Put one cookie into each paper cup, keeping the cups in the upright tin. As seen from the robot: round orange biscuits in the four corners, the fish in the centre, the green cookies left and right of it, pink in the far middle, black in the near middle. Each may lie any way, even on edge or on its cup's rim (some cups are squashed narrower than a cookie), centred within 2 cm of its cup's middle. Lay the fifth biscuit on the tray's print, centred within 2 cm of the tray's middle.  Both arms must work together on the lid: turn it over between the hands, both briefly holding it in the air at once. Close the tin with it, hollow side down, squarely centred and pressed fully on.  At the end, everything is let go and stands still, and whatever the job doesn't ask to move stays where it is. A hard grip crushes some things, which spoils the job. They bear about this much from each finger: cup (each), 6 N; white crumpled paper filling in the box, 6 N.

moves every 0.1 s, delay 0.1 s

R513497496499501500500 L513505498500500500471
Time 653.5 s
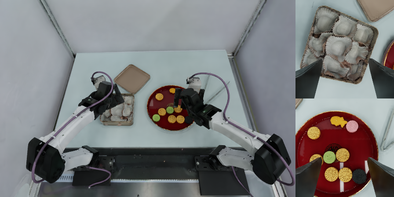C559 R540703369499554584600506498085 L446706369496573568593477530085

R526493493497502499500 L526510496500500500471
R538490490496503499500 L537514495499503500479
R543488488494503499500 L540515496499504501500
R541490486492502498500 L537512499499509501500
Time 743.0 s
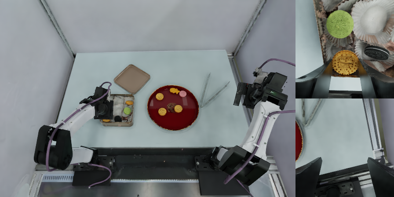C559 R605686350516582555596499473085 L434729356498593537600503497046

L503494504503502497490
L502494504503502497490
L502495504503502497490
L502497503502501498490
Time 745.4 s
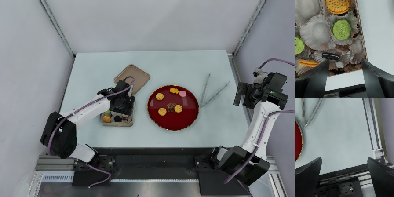C559 R605686350516582555596499473085 L462721360512593536595499469059

L547494512503516499500
L549495512503518499500
L549496511503519498500
L549499511502519498500
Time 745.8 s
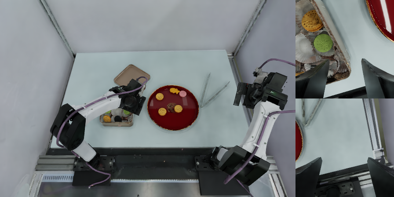C559 R605686350516582555596499473085 L474722363517592534589501455059

L549501510502519498500
L550503510502518498500
L550505510502518498500
L550506509502518498500
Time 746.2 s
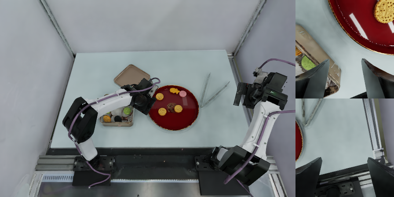C559 R605686350516582555596499473085 L487725365523592531580500440059

L550506509502517498500
L537502506502512498500
L534501506502510498500
L531500505502509498500
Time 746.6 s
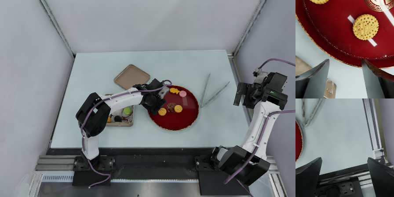C559 R605686350516582555596499473085 L498729367527592527571500429059

L533501507502508498500
L526501503501507498500
L523501501501505498500
L521498502501504498500
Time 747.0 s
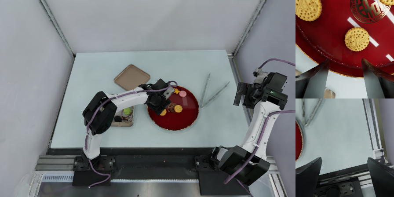C559 R605686350516582555596499473085 L505731368529592526566501425059

L523497504501503498500
L522498503501503498500
L519499501501503499500
L517500500
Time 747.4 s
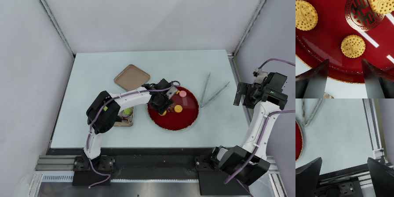C559 R605686350516582555596499473085 L509731369530592526565501424059

L518499501
L517499501
L513498501
L510497500
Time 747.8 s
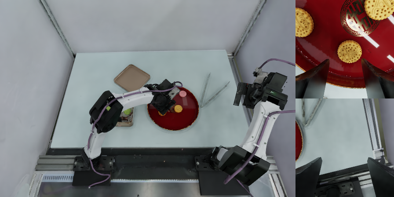C559 R605686350516582555596499473085 L511733369530592525564501423059

L508495500
L508495500
L508495500
L507496499
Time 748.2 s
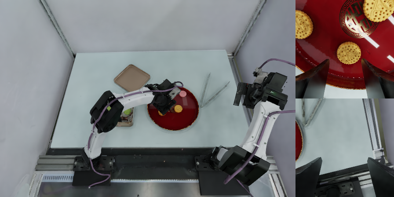C559 R605686350516582555596499473085 L513732370531592526563501423059

L503499498
L499502498
L497502499
L497501499
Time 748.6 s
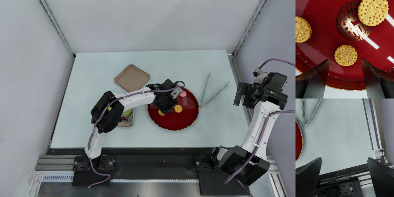C559 R605686350516582555596499473085 L515732370532591526562501422059

L498500500
hold
hold
hold
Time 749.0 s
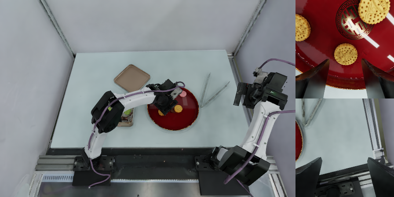C559 R605686350516582555596499473085 L514732369531592525562501422059

L500505501
L500509501
L501513501
L501513501
L501514501
L500514501
L500516500
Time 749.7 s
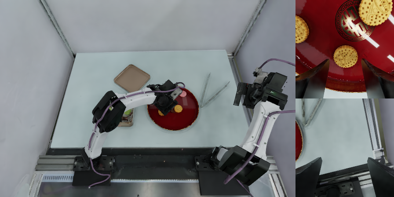C559 R605686350516582555596499473085 L514734369531592525563500422059

L499518499
L498516499
L498513499
L498509499
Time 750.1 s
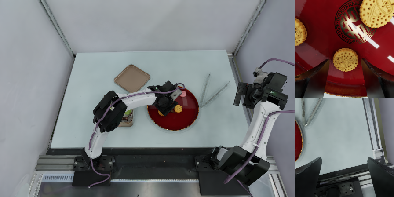C559 R605686350516582555596499473085 L515736370531592525563500422059

L498508499
L498508499
L498508499
L498507499
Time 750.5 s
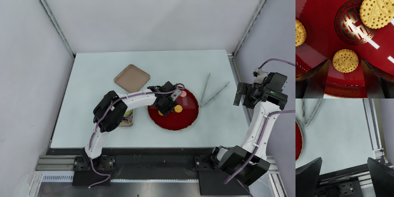C559 R605686350516582555596499473085 L514737369531592525563500422059

L499504500
hold
hold
hold
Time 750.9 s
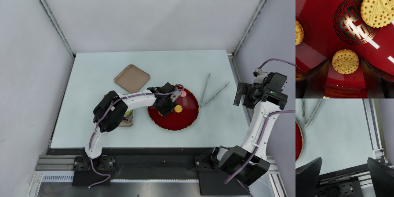C559 R605686350516582555596499473085 L514738369531591526563500422059

hold
hold
hold
L499500500499500500478
L499500500499500500478
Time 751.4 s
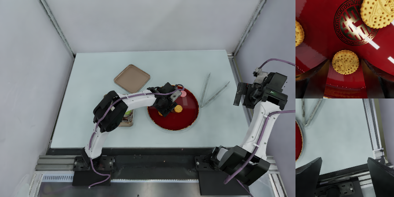C559 R605686350516582555596499473085 L514738369531591526563500422057

L499486500499500500484
L499472499500500500492
L495460498500503500492
L492448499500506499492
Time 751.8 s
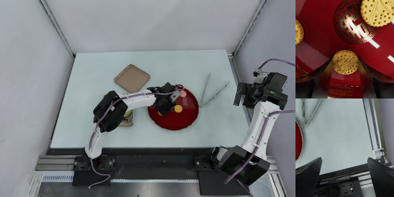C559 R605686350516582555596499473085 L514738369530592525563500422047

L482447498501511498490
L473448496502516497490
L463458495502521497490
L456471490501525499490
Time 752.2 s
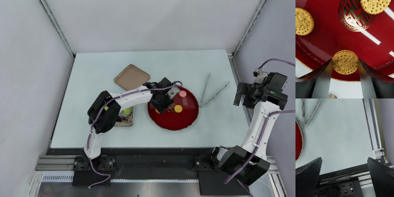C559 R605686350516582555596499473085 L509728369532592523557500418047

L455481486500528500490
L458485485500530500490
L459484485501531499490
L460481485501532498490
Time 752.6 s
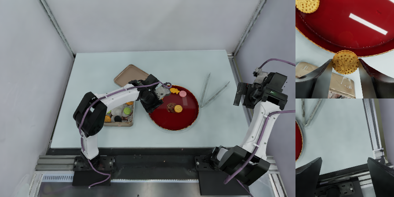C559 R605686350516582555596499473085 L494725367535592515540500408047

L460482485501531498490
L460483485500531498490
L459486483500529498490
L459488481499527498490
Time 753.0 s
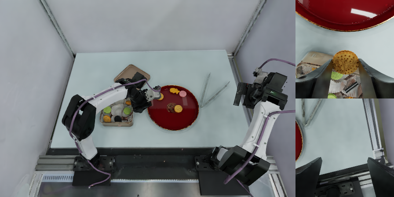C559 R605686350516582555596499473085 L481722367538592508518501402047

L459490480499521498490
L461490480499517498490
L474491482499513498490
L484500481499510497490
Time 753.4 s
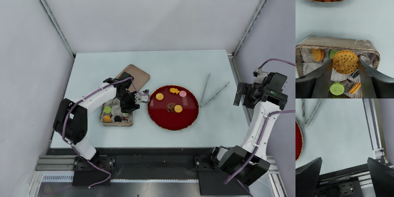C559 R605686350516582555596499473085 L467721364538593502504501400047

L492507480498508497490
L496511479498507497490
L502508487500505496490
L508503493502504495490
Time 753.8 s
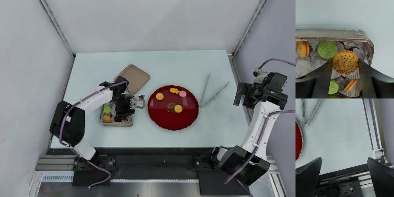C559 R605686350516582555596499473085 L462726359536593497500497400047

L511501496503504495490
L511500496502503495490
L512500495502503495490
L511500494501503495490
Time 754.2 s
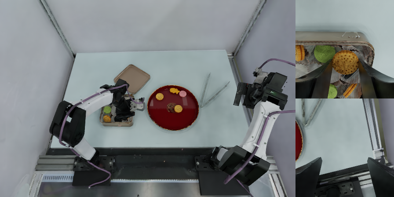C559 R605686350516582555596499473085 L462729358536593498499498400047

L511501493501503496490
L511500493500502496490
L510498494500502496490
L508496495500501496490
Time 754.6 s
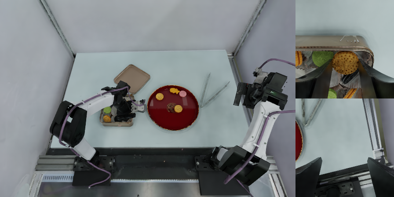C559 R605686350516582555596499473085 L463731358537593499498500400047

L507495495500501496490
L506495494499502497490
L506494494499502497490
L507493494499502497490
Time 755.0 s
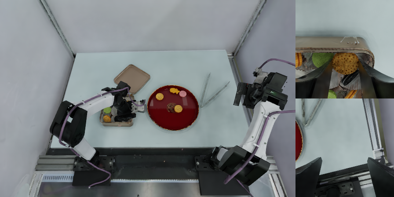C559 R605686350516582555596499473085 L464731358537593499498500400047

L506494495499502497490
L504494496499501497490
L502496497
L500498497
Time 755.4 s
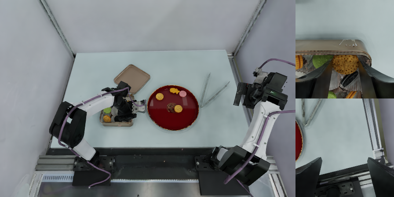C559 R605686350516582555596499473085 L465730357540592499497500400047

L499500498
L498500498
hold
hold
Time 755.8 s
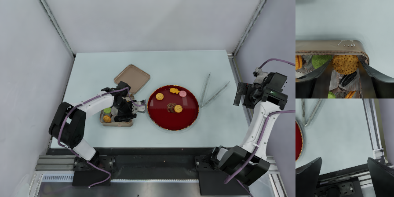C559 R605686350516582555596499473085 L466730356540591498496499400047

hold
hold
hold
L500500502501500500514
L500500501501500500506
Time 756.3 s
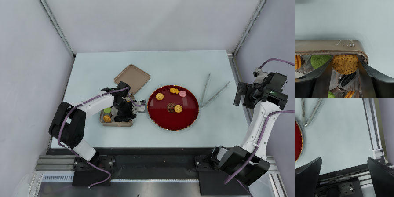C559 R605686350516582555596499473085 L465730356540591497496499400047

L498485503
L496471504
L504464509
L514462515501499499500
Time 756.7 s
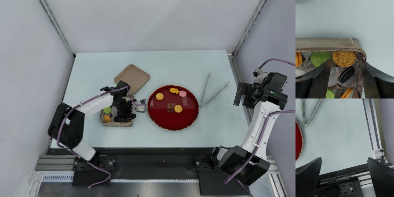C559 R605686350516582555596499473085 L465726356540591498496499400053

L525477517500498498500
L532494516498496498500
L539508515496496497500
L544512518496495496500
